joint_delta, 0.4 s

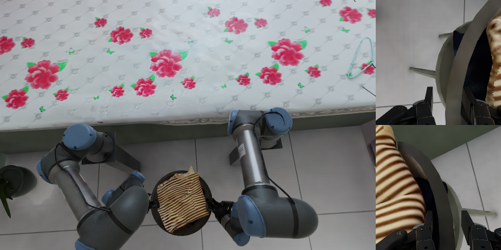R joints 83 -151 -116 -40 65 198, -301 -136 -276, 58 36 -73, -11 -85 -51, 37. L joints -227 -157 -135 22 112 -140, -281 202 -279, 24 -29 -93, 1 -95 30, 38. Camera -288 -22 1106, 32 -1 -95, -8 -100 -1

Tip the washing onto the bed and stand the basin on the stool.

R505505497497502505501 L492512492494501492501
